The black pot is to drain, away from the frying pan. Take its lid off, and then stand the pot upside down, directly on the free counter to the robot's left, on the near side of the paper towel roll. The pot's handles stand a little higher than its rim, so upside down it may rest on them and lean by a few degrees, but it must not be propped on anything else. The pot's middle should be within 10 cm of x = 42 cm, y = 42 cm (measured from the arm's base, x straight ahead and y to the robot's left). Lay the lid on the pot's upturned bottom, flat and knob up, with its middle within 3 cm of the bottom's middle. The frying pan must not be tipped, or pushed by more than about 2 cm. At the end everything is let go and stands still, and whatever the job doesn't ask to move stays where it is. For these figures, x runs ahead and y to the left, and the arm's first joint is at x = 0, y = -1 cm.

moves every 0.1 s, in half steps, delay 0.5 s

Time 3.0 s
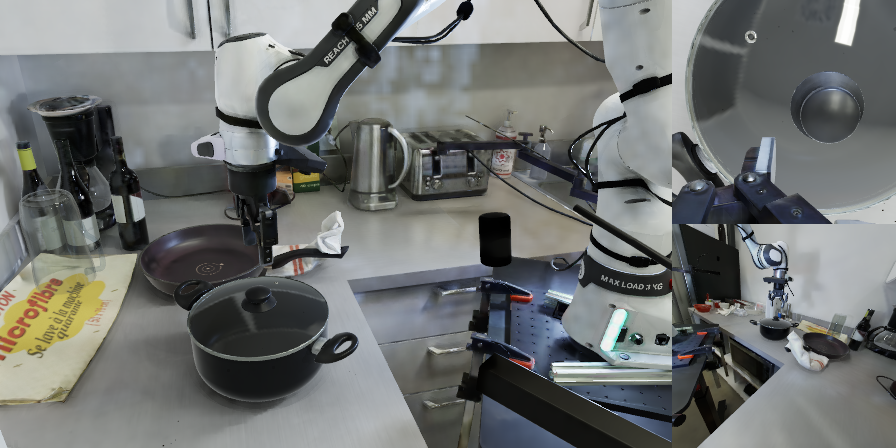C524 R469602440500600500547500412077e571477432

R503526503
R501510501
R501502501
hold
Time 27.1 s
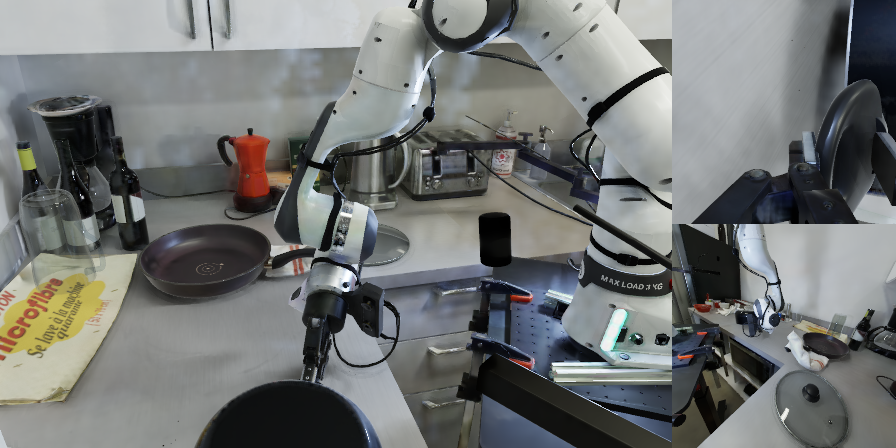C524 R491642404484540410494408460036e548505450

R500492506
R498492507
R500492506
R500492506
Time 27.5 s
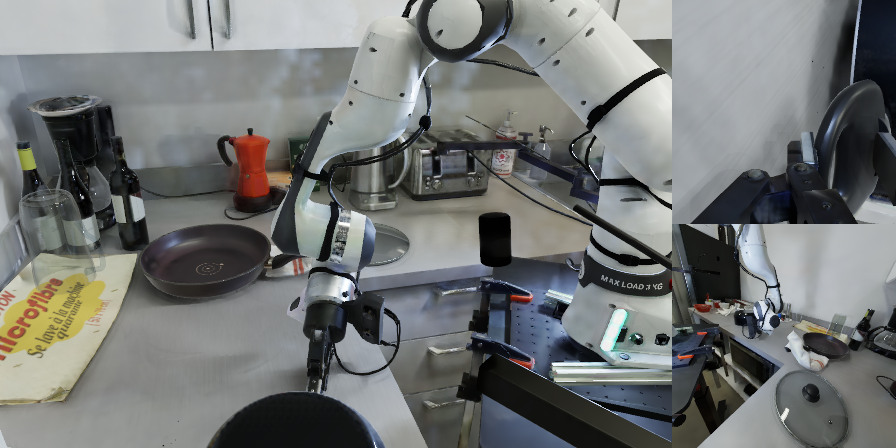C524 R493646402489542410495409458038e546508449

R500492506
R498492507
R498492507
R500492506
R498492504
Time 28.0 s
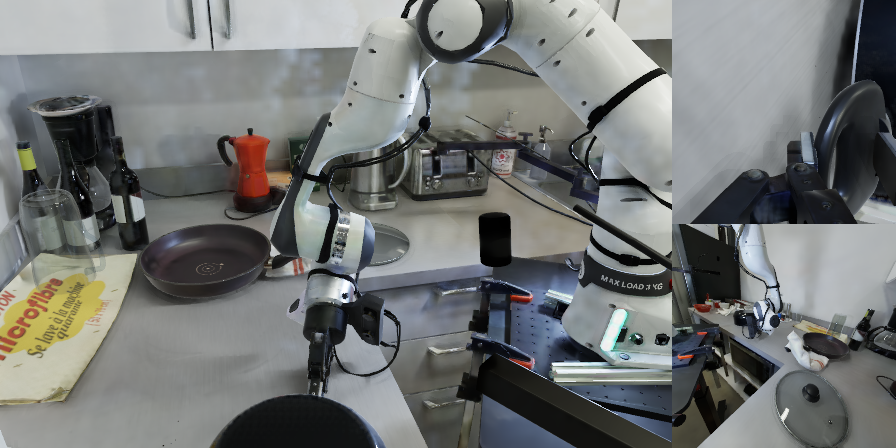C524 R494646401490543410495410458038e546508448

R500494503
R500494503
R499496501
R499496501
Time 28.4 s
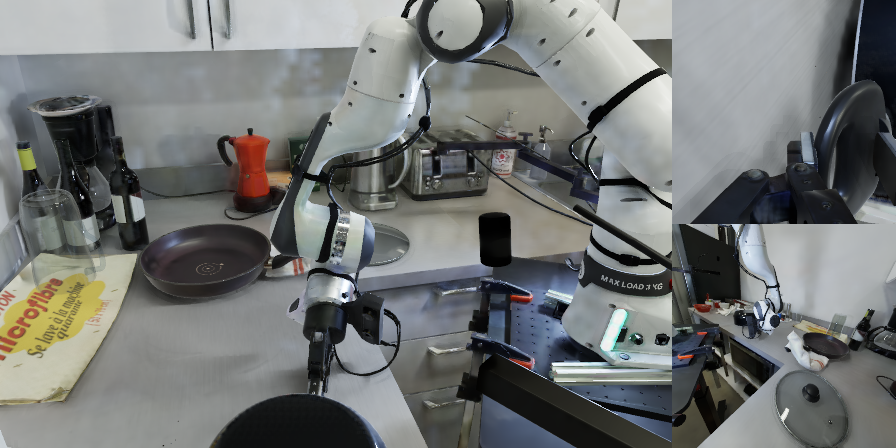C524 R494646401490543410495410457038e546508448

R499496499
R497496497
R497496497
R496496496
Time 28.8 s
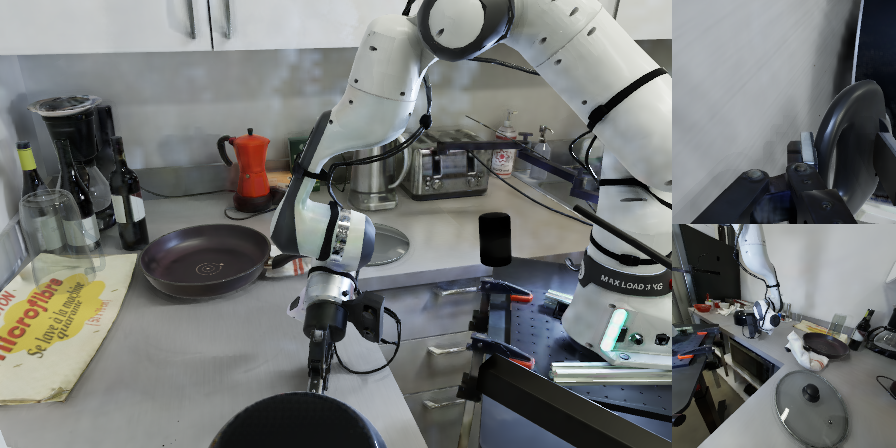C524 R494646402490543410494410457038e546507448

R496496496
R496496496
R497496497499500501514
R499494499499500501512
R499494511499500501512
R502494523497500500512
R505490533
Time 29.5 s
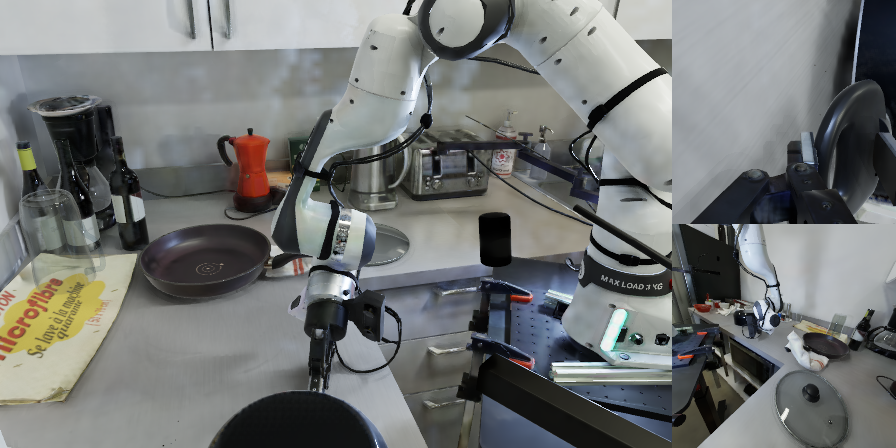C524 R494646403489543411494410457038e546507449

R508488542494498500500
R510478547493498501500
R510468547491496502500
R509440537490496501508
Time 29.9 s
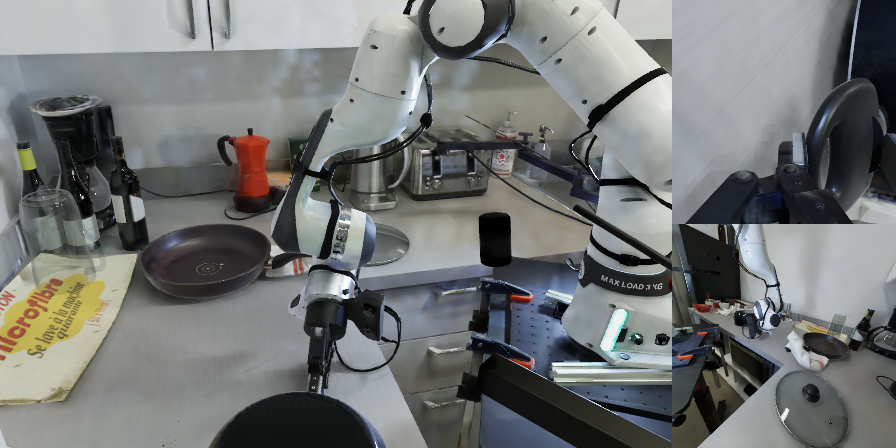C524 R494646404489545411494410456048e547507449

R513418526492494500508
R516380521495494497517
R521350521497494497511
R527338545513494496514
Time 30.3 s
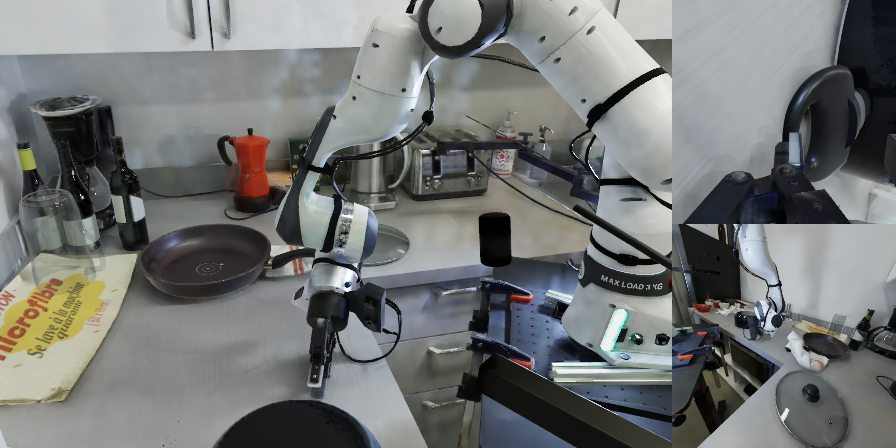C524 R494646411487546412493411455050e548506451

R536340570527494494505
R545362605549496491505
R549388627567498488500
R552410639579498486500
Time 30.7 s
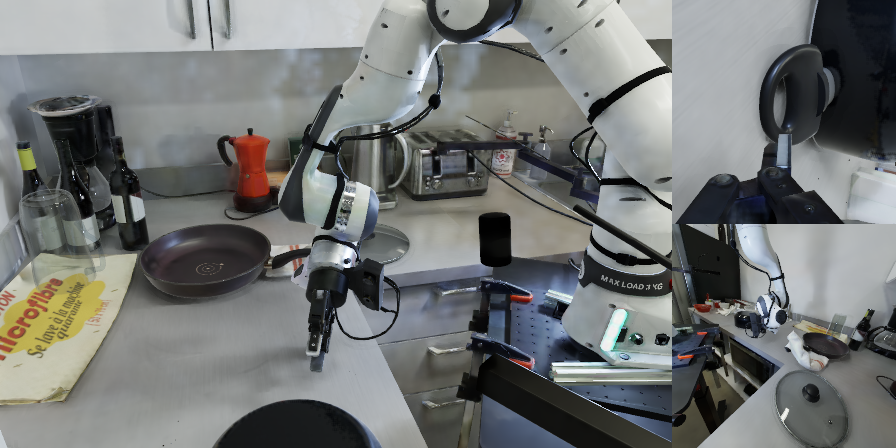C524 R493636418486545412494411455065e553499453

R551422642584498486500
R548432644584498486500
R547438649583498488500
R545448653574498487500
